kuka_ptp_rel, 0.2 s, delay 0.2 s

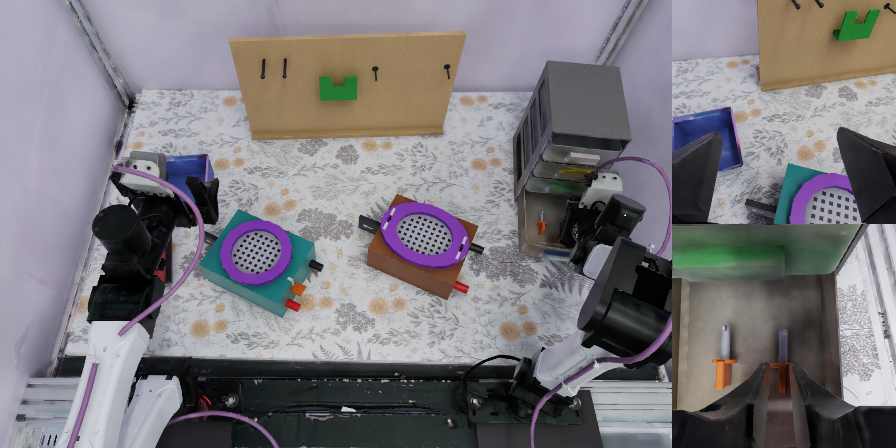R joints -29 92 33 22 -17 -12, 354 -452 52, 82 -12 -56, -15 -99 0, 17. L joints -1 40 33 3 10 -3, 306 276 285, 98 -17 -5, -17 -98 6, 88. Camera -173 12 972, 50 2 -87, 1 -100 -2

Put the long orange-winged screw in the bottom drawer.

R: PTP_REL {A1 0.99, A2 -7.45, A3 2.76, A4 -10.93, A5 0.78, A6 0.26}
R: GRIP(17.4)
L: PTP_REL {A1 -3.64, A2 4.98, A3 5.81, A4 -11.29, A5 -9.09, A6 -8.27}
L: GRIP(39.8)
